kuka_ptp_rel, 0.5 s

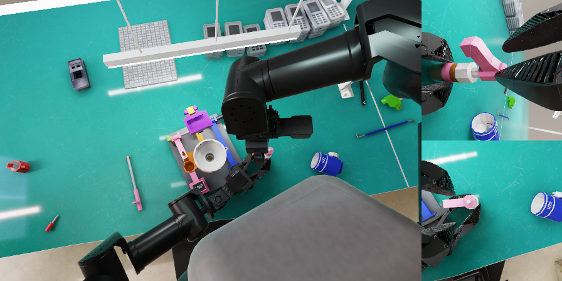R joints -106 -16 119 -101 58 -78 21, 298 -139 131, -13 -25 -96, -96 26 6, 43. L joints -15 25 -75 -87 21 -8 8, 300 -174 24, 48 -84 -26, -87 -50 1, 30. Camera 168 51 861, 27 -6 -96, -21 -98 0

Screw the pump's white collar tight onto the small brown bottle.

R: PTP_REL {A1 -1.75, A2 1.78, A3 2.02, A4 -1.08, A5 1.81, A6 0.73, A7 -1.80}
R: GRIP(43.4)
L: GRIP(0.0)
